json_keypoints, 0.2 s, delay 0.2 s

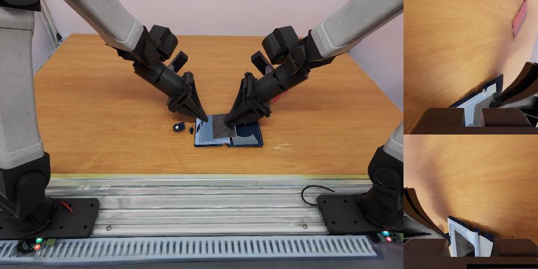R 235 -62 29, 13 68 -72, -9 -71 -69, 14. L 247 4 31, -7 -77 -64, 2 -64 77, 0. Camera -196 31 425, 70 -3 -71, -3 -100 2
{"right": {"points": [220.0, -143.9, 114.9, 236.9, -49.7, 40.5, 233.9, -74.1, 16.8]}, "left": {"points": [255.1, 96.2, 107.3, 246.8, -2.2, 38.3, 246.3, 10.7, 22.9]}}

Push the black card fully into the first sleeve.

{"right": {"points": [216.0, -151.2, 117.5, 234.6, -56.7, 43.8, 232.9, -81.6, 19.6]}, "left": {"points": [252.5, 96.2, 106.8, 245.8, -0.6, 35.4, 245.4, 12.8, 20.2]}}
